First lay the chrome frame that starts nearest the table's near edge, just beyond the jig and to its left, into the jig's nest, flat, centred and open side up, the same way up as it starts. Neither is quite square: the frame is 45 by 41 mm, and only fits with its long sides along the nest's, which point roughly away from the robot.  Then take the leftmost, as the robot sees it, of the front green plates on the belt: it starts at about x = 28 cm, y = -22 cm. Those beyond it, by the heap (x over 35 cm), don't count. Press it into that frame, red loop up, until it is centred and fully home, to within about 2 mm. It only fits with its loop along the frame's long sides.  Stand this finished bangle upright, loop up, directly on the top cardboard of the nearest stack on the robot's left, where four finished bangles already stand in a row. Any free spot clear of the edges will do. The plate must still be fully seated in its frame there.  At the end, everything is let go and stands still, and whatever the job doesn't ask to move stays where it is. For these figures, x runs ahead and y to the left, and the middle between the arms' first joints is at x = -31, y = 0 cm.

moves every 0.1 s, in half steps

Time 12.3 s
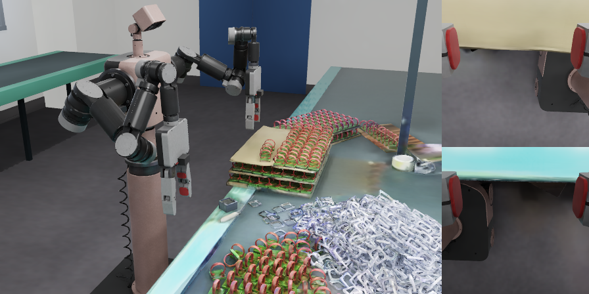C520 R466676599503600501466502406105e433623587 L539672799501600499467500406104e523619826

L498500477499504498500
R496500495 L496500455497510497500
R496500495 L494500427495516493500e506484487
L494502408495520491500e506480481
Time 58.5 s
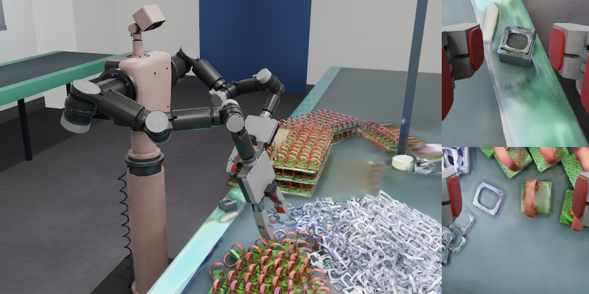C520 R547705619533593518451533419106e451613609 L517695700459571443424507564042e515632795

L470532464515510467460
L465532462515512465494
L464532460516512464489
L466534461516512464500
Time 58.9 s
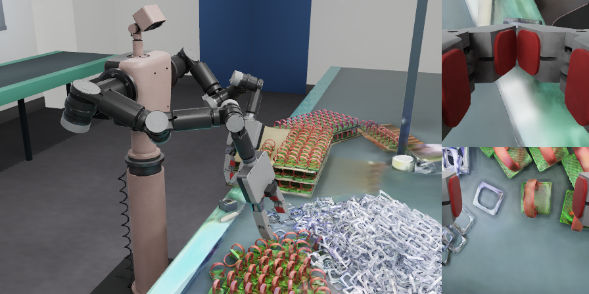C520 R547705619533593518451533419106e451613609 L511703692476586456432517571011e509636786

L467530463515512465500
L472530472512508474500
L482530479508506482500
L492534490504502492500
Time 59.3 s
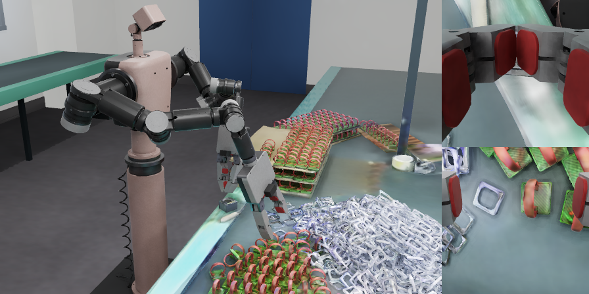C520 R547705619533593518451533419106e451613609 L506709686488592463439523576011e504636778

L497536497
L501528502
L499520503
L499514503
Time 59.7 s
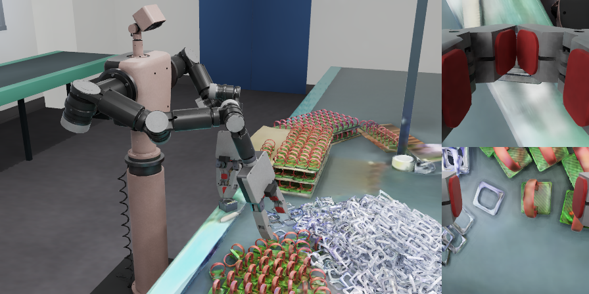C520 R547705619533593518451533419106e451613609 L506714686488592463438522576011e502638779

L499514503
L499512503
L498508505
L496504508
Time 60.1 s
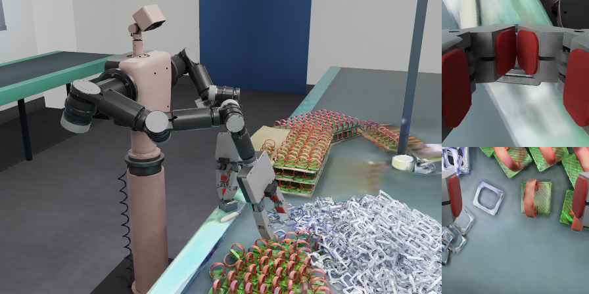C520 R547705619533593518451533419106e451613609 L505715686489592463439523576011e502640780

L496504508
L496504506e489512498
L498502507e488512496
L498502505
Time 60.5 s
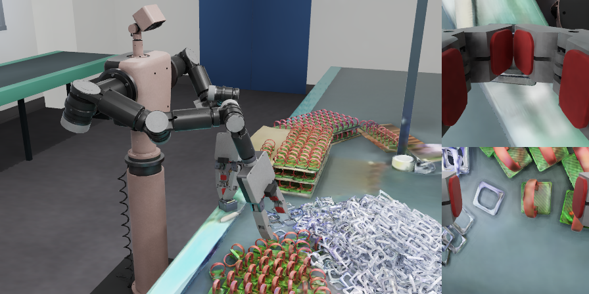C520 R547705619533593518451533419106e451613609 L505716687489592462439523575011e501642780

L498502505
L500502504
L500502504
L503502501
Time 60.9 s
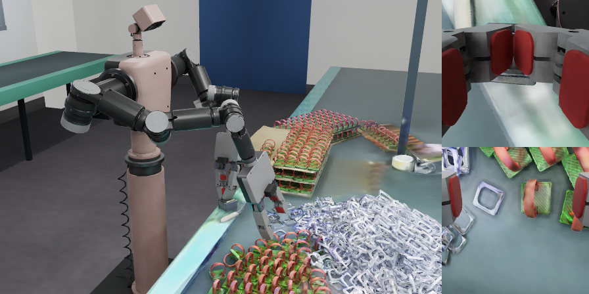C520 R547705619533593518451533419106e451613609 L504715688489592462439524576011e501642781

L504500499
L505500496
L506500493
L506492493
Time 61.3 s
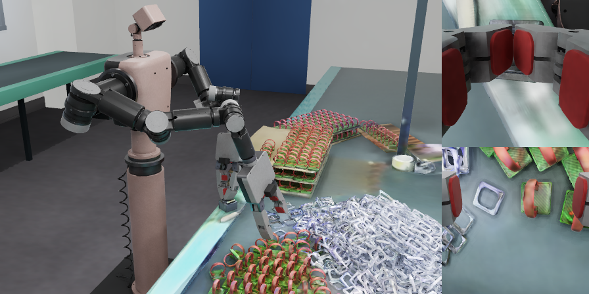C520 R547705619533593518451533419106e451613609 L506716687489592463438523575011e501641780

L506484493
L506464498
L505448502499500503500
L520448518490496519540
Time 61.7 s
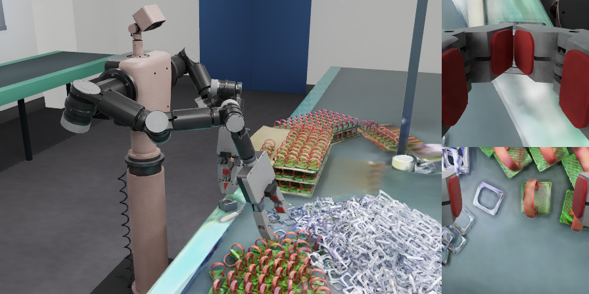C520 R547705619533593518451533419106e451613609 L507708688486591462438522575025e503637780

L532456533483490534540
L542458544481486541540
L542454544480486544540e547482568
L543456542481486541538e541474559
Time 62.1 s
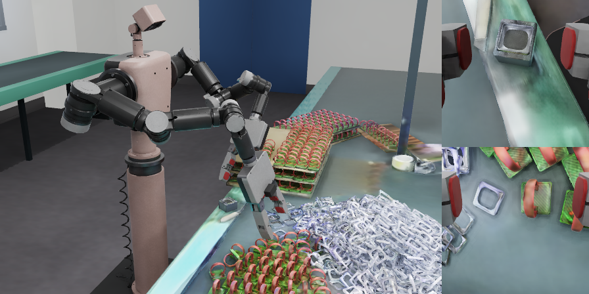C520 R547705619533593518451533419106e451613609 L514700697464578448427511568094e511635792

L543460540482488537520
L530468529485492529506
L522478519491492521500
L510488509495496510500
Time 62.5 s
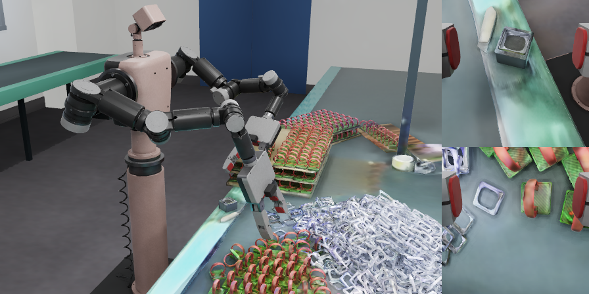C520 R547705619533593518451533419106e451613609 L519694702454565440422503563106e516629797

L503496503
hold
hold
hold
R502502499498502501460
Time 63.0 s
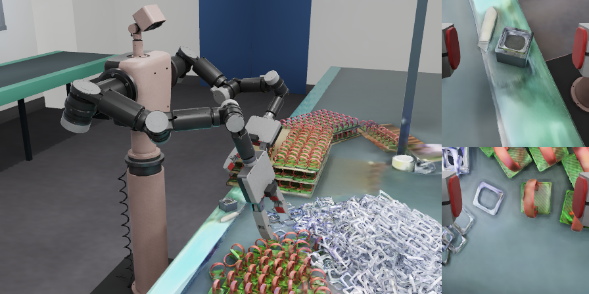C520 R547706618533593518451533420082e451613610 L519694703453564439422502563106e517628797

R502504499496502501460
R502506499494502502475
R503508503493502503468
R503518501493502503513
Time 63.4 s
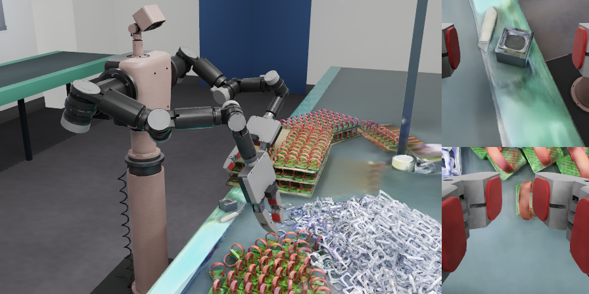C520 R547708618532594514449529419035e452612612 L519694703453564439422502563106e517628797

R503528501494502502500
R501534502
R501536502
R499532503
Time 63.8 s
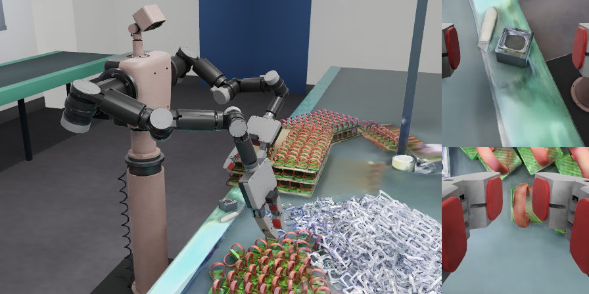C520 R548714618532594512448527419035e453612615 L519694703453564439422502563106e517628797

R499528503
R500520500500500500490
R500514500501500502490
R501506502501500502490
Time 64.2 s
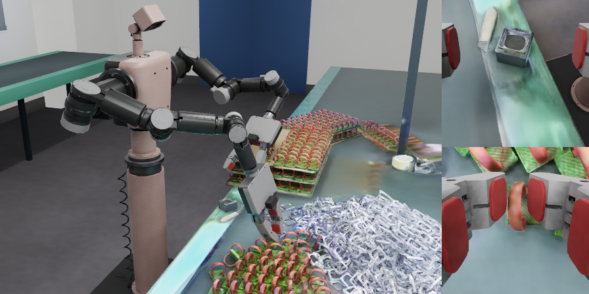C520 R548718618532594512448528419020e454613617 L519694703453564439422502563106e517628797

R500502500501500502488
hold
R500500500
hold
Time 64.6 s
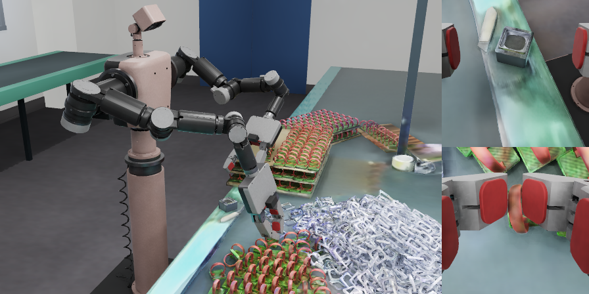C520 R548717618532594512448528419012e454612617 L519694703453564439422502563106e517628797

hold
R500496500
R500494500
R501490502
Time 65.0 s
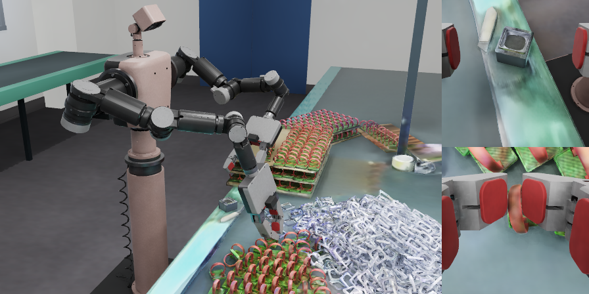C520 R547717618532594512448527419013e454612617 L519694703453564439422502563106e517628797

R501484502
R502478499
R502472499
R502472499
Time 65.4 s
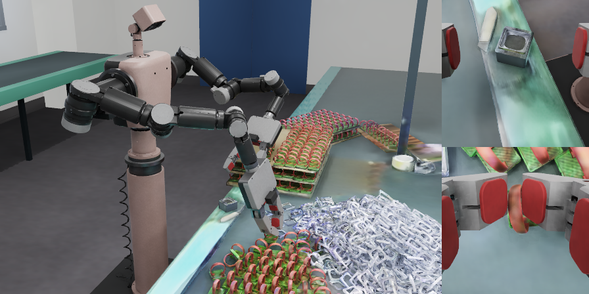C520 R547713618531594512448527419013e454609617 L519694703453564439422502563106e517628797

R502474499
R501486502
hold
hold
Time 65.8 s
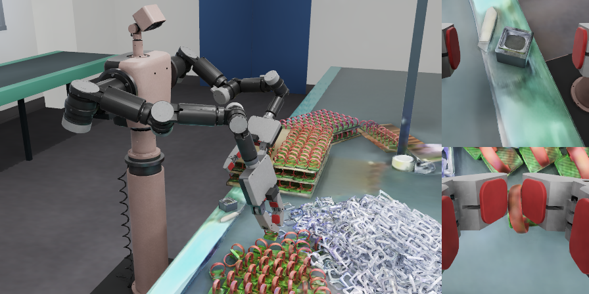C520 R547710618531594512448527419013e454607617 L519694703453564439422502563106e517628797

hold
R491488516
R485476533500498506500
R488482526499500496500
R476478543498504494500e461624425
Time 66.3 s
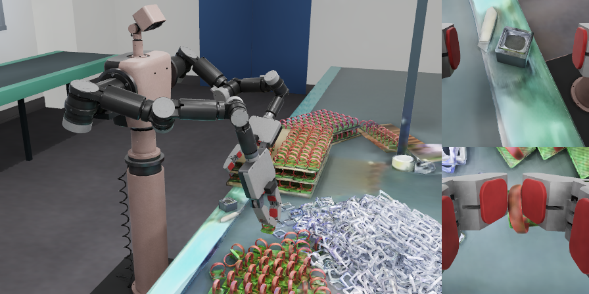C520 R546706624529595513448526419013e454608618 L519694703453564439422502563106e517628797

R458468571500508494500e455646419
R431474600498514494500e457640448
R417480621499520496500e467614491
R418490629501522497500e481588530
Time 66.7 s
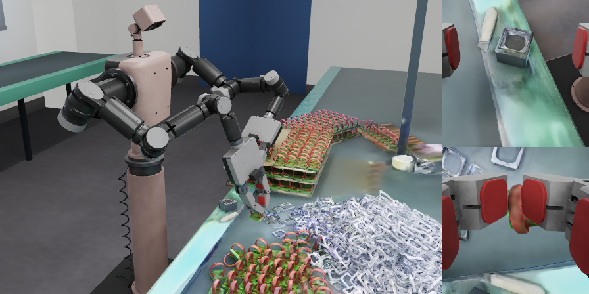C520 R534702641531595508439527426013e449628613 L519694703453564439422502563106e517628797

R436498620502518499500
R444502608500520500500
R445500610502520499500
R444500608503518501500
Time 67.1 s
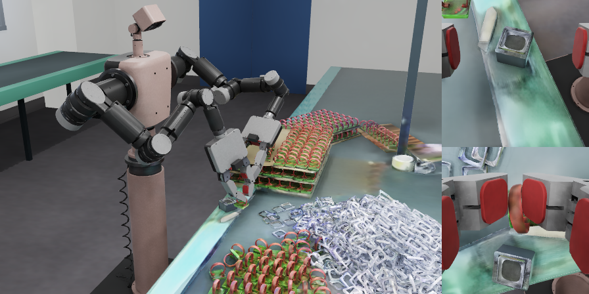C520 R521702664532595504427527437013e449637627 L519694703453564439422502563106e517628797

R444500606501518502500e493526603
R453502592500516500500e488524594
R458506582503512501500
R471512554
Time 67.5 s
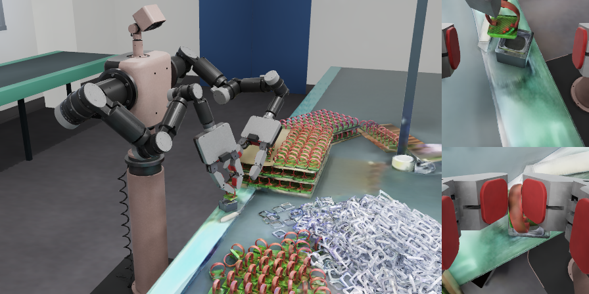C520 R512703681532595501421527446013e447641643 L519694703453564439422502563106e517628797

R482516537
R491512516
R496508506
R500508500
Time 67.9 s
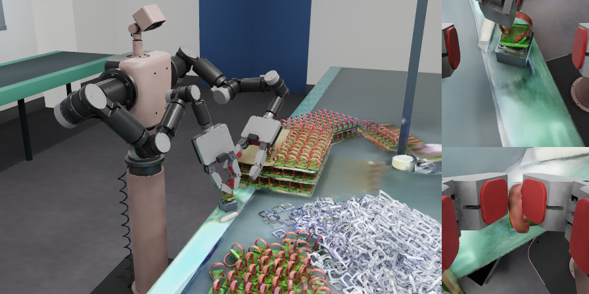C520 R510706684532595501420527446013e446642646 L519694703453564439422502563106e517628797

R501508502
R501504502
hold
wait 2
R499498498500506500500
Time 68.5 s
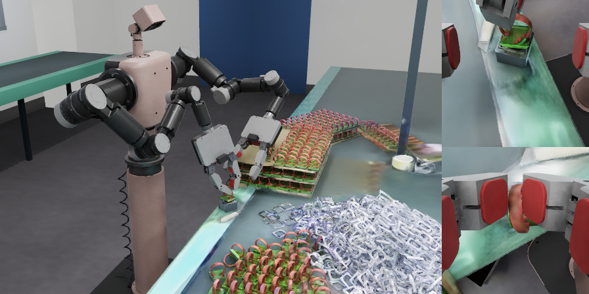C520 R510706684532595501420527446013e445643646 L519694703453564439422502563106e517628797

R498498494500512500500
R498498494500514500500
R499498496500512500500
R499500498502506499500
